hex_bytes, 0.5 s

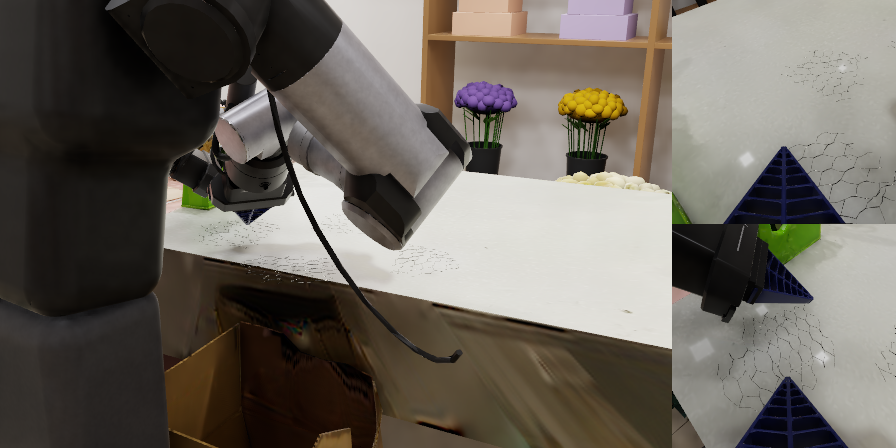R -139 364 1196, -22 63 74, 95 -3 31, 0. L -146 364 1305, 82 51 24, 27 3 -96, 0. Camera 400, 0 30 95, 100 0 0

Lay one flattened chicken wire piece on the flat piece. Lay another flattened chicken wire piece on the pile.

72F83370C76775E87EFFF7B291377080C7467EBFB0
